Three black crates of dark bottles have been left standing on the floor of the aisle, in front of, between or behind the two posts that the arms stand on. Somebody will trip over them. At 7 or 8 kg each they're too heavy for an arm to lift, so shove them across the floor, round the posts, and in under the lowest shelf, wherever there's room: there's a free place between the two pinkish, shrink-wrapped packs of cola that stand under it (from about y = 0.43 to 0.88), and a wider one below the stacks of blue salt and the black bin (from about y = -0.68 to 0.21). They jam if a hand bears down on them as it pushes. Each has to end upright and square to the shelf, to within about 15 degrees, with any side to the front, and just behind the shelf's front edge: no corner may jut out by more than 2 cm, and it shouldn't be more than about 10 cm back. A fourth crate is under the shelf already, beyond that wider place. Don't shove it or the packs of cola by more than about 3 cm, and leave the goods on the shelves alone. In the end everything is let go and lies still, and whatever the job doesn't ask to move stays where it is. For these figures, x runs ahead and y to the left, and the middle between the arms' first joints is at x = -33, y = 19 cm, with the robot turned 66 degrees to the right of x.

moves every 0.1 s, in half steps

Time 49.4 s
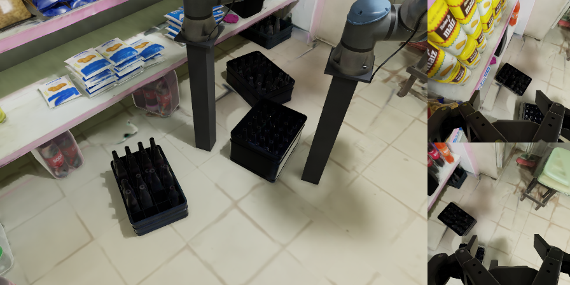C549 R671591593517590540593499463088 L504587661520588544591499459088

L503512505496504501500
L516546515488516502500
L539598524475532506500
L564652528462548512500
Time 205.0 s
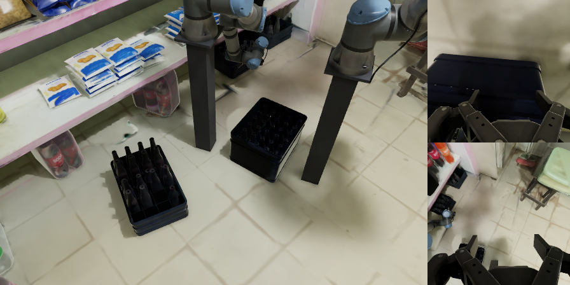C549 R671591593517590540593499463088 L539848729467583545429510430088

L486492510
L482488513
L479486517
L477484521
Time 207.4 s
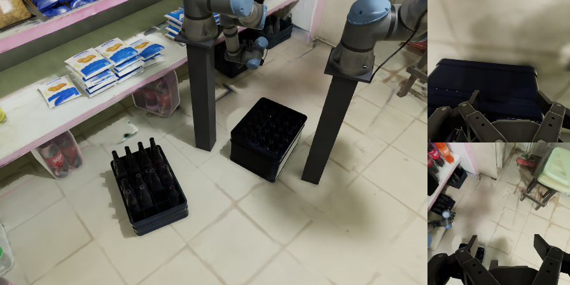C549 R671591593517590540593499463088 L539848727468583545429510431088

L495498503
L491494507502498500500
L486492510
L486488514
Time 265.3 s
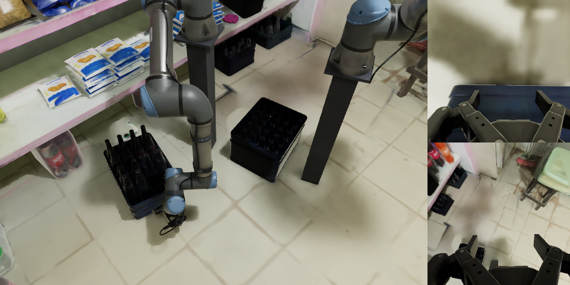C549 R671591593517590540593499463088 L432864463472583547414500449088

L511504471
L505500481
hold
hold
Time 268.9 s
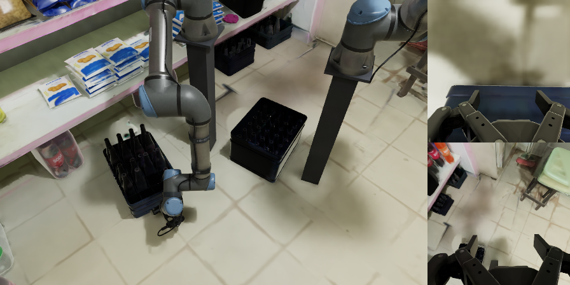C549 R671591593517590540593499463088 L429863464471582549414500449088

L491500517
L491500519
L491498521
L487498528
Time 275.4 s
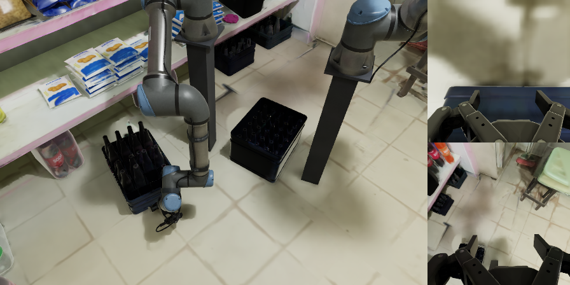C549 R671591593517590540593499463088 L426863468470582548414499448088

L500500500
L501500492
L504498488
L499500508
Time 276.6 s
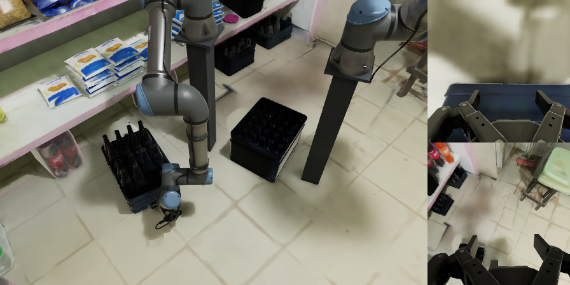C549 R671591593517590540593499463088 L426863471470582549414499448088

L507504481
L502496490
L501498492
L497498504502500500500
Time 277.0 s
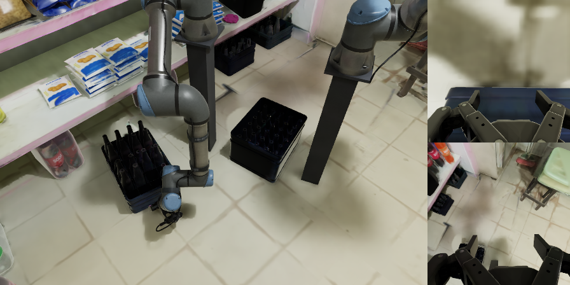C549 R671591593517590540593499463088 L426863469470582549414499448088

L496498512
L494498515
L493498517
L492498513
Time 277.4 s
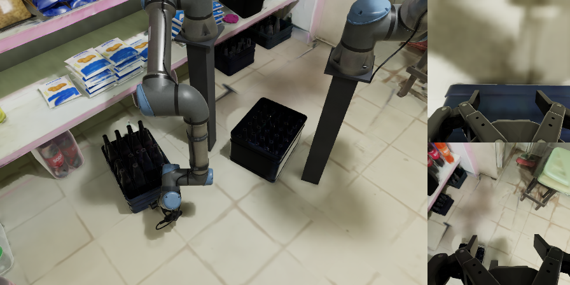C549 R671591593517590540593499463088 L426863471470582549414500448088

L491498519
L488500524
L487498530
L500500500500500500500
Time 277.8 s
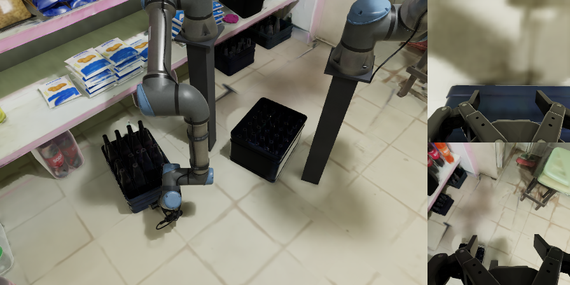C549 R671591593517590540593499463088 L426863471470582548414499448088

L500500500
L506504487
L505500481
L504502490
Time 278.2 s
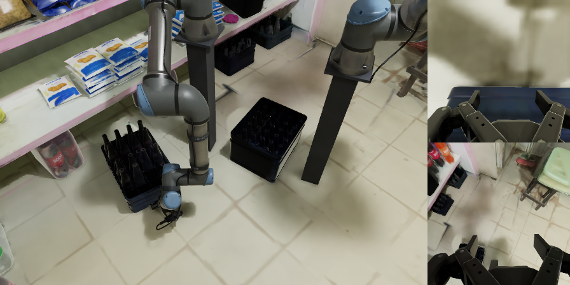C549 R671591593517590540593499463088 L427863470470582548414499448088

L503500494
L499500508504500501500
L496500516506500503500
L493500517
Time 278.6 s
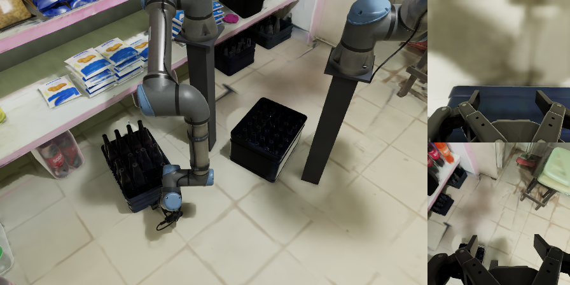C549 R671591593517590540593499463088 L427863471470581550414500448088

L493500517
L493500517
L491498517
L491498519
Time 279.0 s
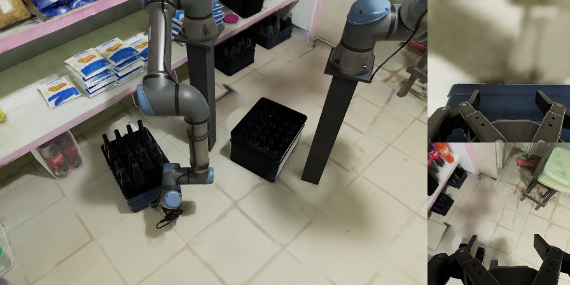C549 R671591593517590540593499463088 L426863473470581549414499448088

L488498524
L500500500500500500500
L500500500
L509506483
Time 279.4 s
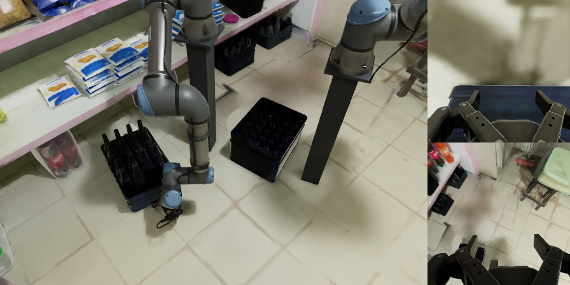C549 R671591593517590540593499463088 L427863473470582549414499448088

L502500484
L503500492
hold
hold
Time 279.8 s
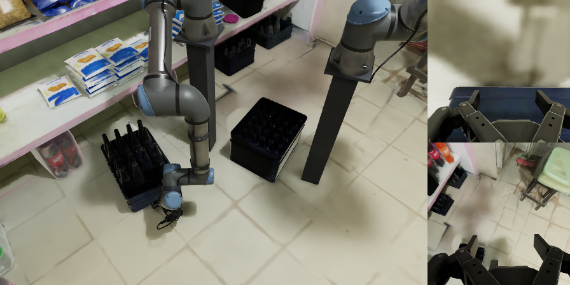C549 R671591593517590540593499463088 L427863472470581549414499448088

hold
hold
L489498490
L480496483502500500500
L476496482
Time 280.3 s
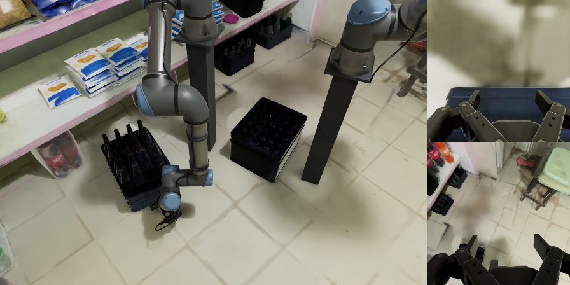C549 R671591593517590540593499463088 L425863469470581549414499448088

L486498498
L492500515
L493500521
L491500519
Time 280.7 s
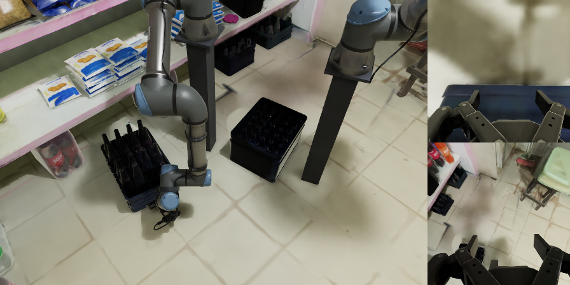C549 R671591593517590540593499463088 L423863471469581550414500448088

L492498515
L491498517
L491498521
L488498526
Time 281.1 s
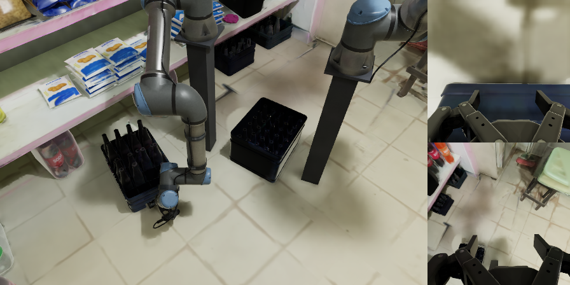C549 R671591593517590540593499463088 L423863472470582549414499448088

L490498527
L487498532
L489502533506498501500
L500500500500500500500
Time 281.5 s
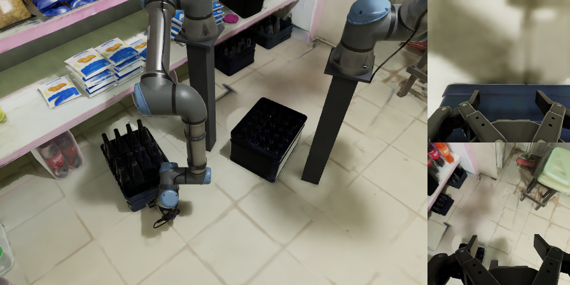C549 R671591593517590540593499463088 L423863472470582548415499448088

L500500500
L505502491
L501500492
L500500502504500501500
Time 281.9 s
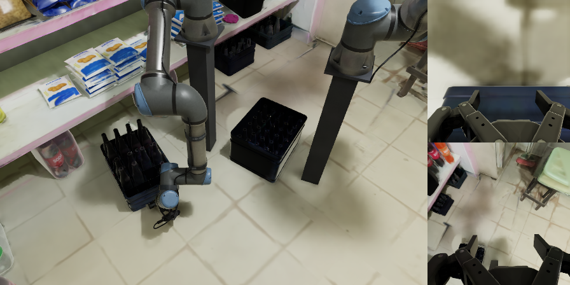C549 R671591593517590540593499463088 L424863471470582548414499448088

L496500516508500499500
L493500521508500499500
L491500521
L492502523
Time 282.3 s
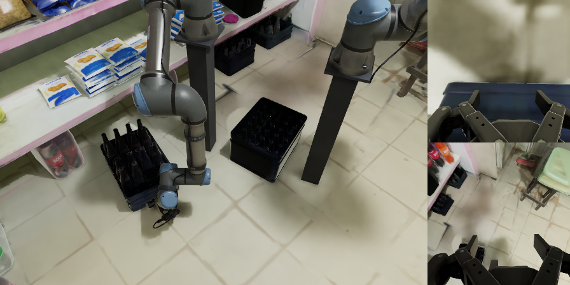C549 R671591593517590540593499463088 L423863473470581551414501448088

L493500521
L489500529
L489500535
L500500500500500500500
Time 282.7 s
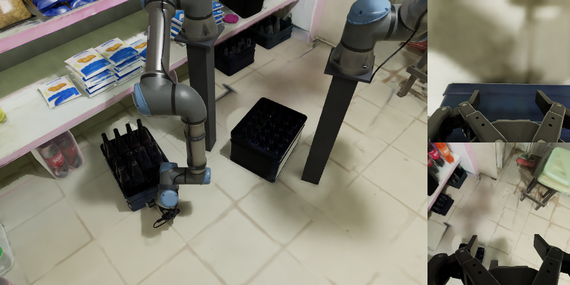C549 R671591593517590540593499463088 L423863474470581550414500448088

L500500500
L505504493
L502498490
L502500488
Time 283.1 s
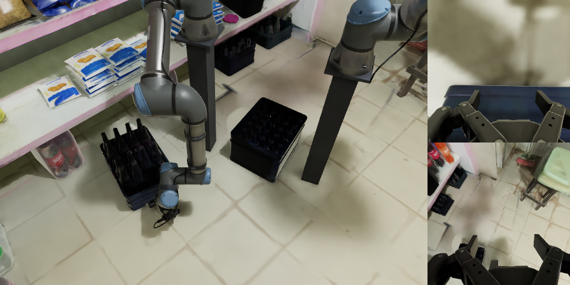C549 R671591593517590540593499463088 L423863473470581550415500448088

L503500494
hold
L499500508
L496500514504500501500
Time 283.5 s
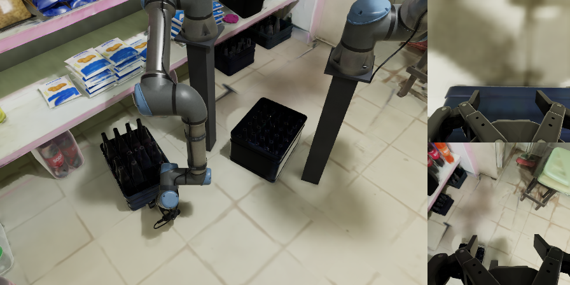C549 R671591593517590540593499463088 L424863473470581550415500448088

L493500519
L491498519
L490500523
L493498519
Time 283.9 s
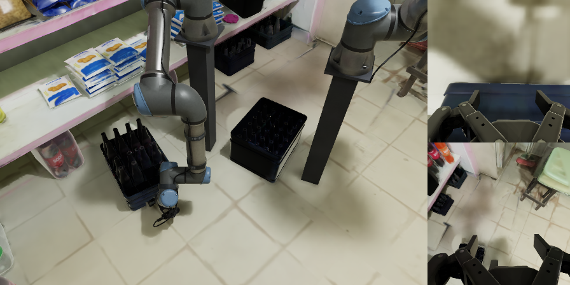C549 R671591593517590540593499463088 L423863475470581550414500448088

L490498525
L487498530
L500500500500500500500
L500500500
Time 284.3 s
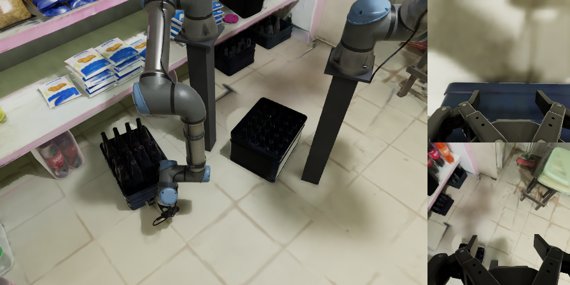C549 R671591593517590540593499463088 L422863476470582549415500448088

L507506493
L503502492
hold
L496500510504500501500
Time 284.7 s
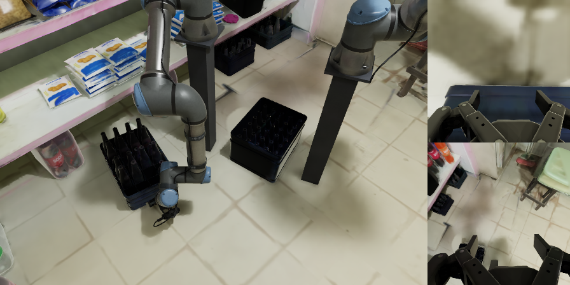C549 R671591593517590540593499463088 L423863474470582549415500448088

L495500517
L493500521
L492500523
L492498523
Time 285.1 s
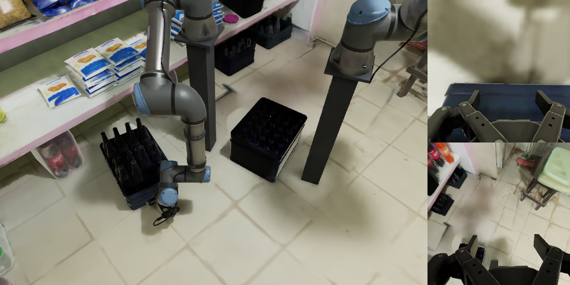C549 R671591593517590540593499463088 L423863476470582549415500448088

L489498531
L486498536
L485498542
L500500500500500500500
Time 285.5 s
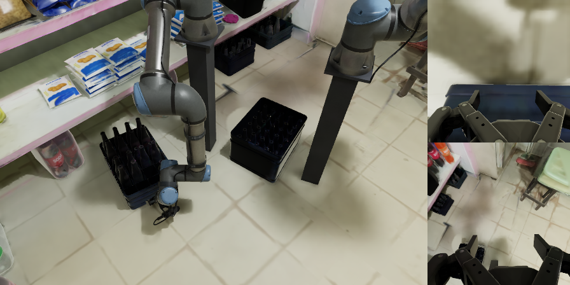C549 R671591593517590540593499463088 L423863476470582549415500448088

L500500500
L506504485
L502500490
L501500494
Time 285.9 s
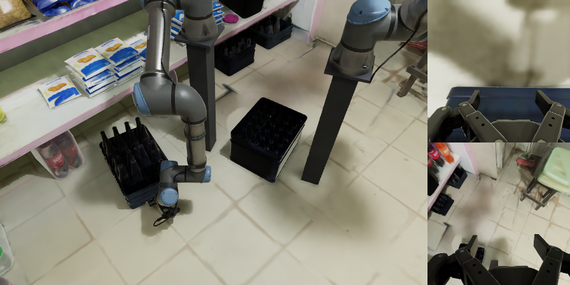C549 R671591593517590540593499463088 L423863474470582549415500448088

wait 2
L499500508502500500500
L496500516506500503500
L493500521
L493500521
